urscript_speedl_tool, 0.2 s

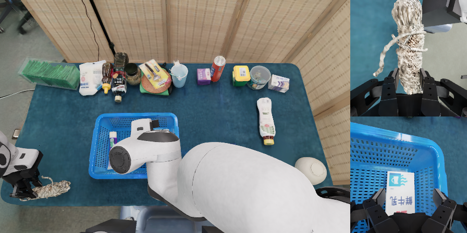R -56 747 214, 24 87 43, 96 -28 3, 80. L -524 759 12, 6 88 -46, 15 -47 -87, 33. Camera 850, 0 93 38, 100 0 0

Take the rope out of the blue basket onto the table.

speedl(in_tool([0.000, 0.000, 0.000, 0.00, 0.00, 0.00]), a=5) # right
rq_move(15) # right
speedl(in_tool([-0.041, -0.021, 0.047, 0.03, 0.00, -0.02]), a=5) # left
rq_move(200) # left
